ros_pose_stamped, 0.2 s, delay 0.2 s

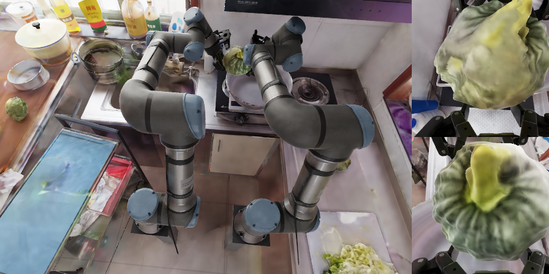R 693 -166 285, 21 42 -88, 98 -9 19, 88. L 701 -40 292, 20 -45 -87, -98 -8 -19, 68. Camera -188 -9 1055, 51 2 -86, 8 -100 2
right_pose: {position: {x: 0.6933, y: -0.1658, z: 0.2852}, orientation: {x: -0.701, y: -0.671, z: -0.226, w: 0.083}}
right_gripper: {position: 0.0876}
left_pose: {position: {x: 0.7015, y: -0.0400, z: 0.2922}, orientation: {x: 0.694, y: -0.673, z: 0.236, w: 0.096}}
left_gripper: {position: 0.0684}

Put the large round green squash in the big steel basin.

right_pose: {position: {x: 0.6918, y: -0.1970, z: 0.2880}, orientation: {x: -0.697, y: -0.673, z: -0.229, w: 0.087}}
left_pose: {position: {x: 0.7005, y: -0.0824, z: 0.2950}, orientation: {x: 0.691, y: -0.675, z: 0.240, w: 0.097}}
left_gripper: {position: 0.0686}
